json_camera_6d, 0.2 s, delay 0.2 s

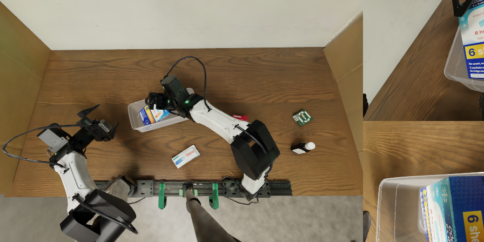R -109 -85 765, -65 -8 75, 76 -3 65, 93. L -294 -20 680, 46 -69 55, 56 71 42, 94. Camera 838, -1 -32 -95
{"right": {"position": [-0.109, -0.085, 0.765], "rotation": [0.029, -0.997, -0.077, 0.757, -0.029, 0.653], "gripper": 0.093}, "left": {"position": [-0.294, -0.020, 0.680], "rotation": [0.683, -0.118, -0.721, 0.564, 0.713, 0.417], "gripper": 0.094}}

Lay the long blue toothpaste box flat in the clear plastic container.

{"right": {"position": [-0.098, -0.080, 0.795], "rotation": [0.002, -0.997, -0.073, 0.761, -0.046, 0.647], "gripper": 0.094}, "left": {"position": [-0.294, -0.020, 0.680], "rotation": [0.683, -0.116, -0.722, 0.563, 0.713, 0.418], "gripper": 0.094}}
